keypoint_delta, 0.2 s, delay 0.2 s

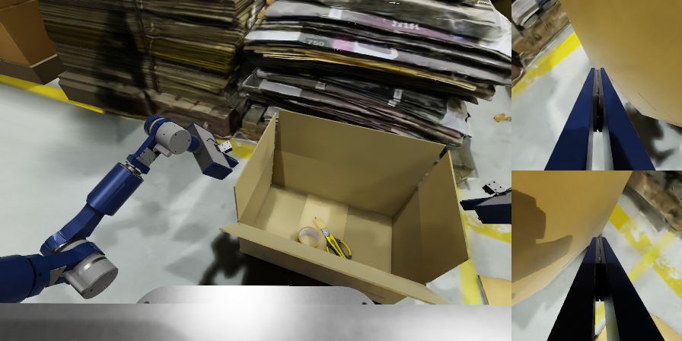R 589 568 373, -9 87 49, 91 -13 39, 0. L -72 577 537, 46 79 39, 47 16 -87, 0. Base. Camera 924, 0 75 66, 100 0 0

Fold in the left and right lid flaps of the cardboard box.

R494505500503500500503500500 L505497499498500501498500501 B500500500
